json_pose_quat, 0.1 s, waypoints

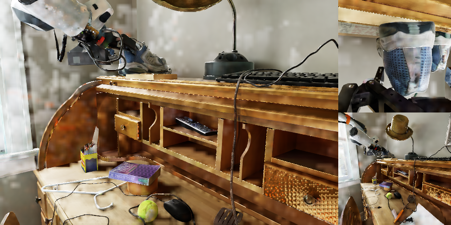R 782 -48 508, 93 19 -32, -20 98 -1, 84. Camera 236 -655 453, 78 59 -18, 61 -80 1
{"arm": {"position": [0.782, -0.048, 0.508], "rotation": [0.579, -0.086, 0.809, 0.055], "gripper": 0.084}}

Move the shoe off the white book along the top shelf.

{"arm": {"position": [0.816, -0.048, 0.503], "rotation": [0.583, -0.078, 0.807, 0.054]}}
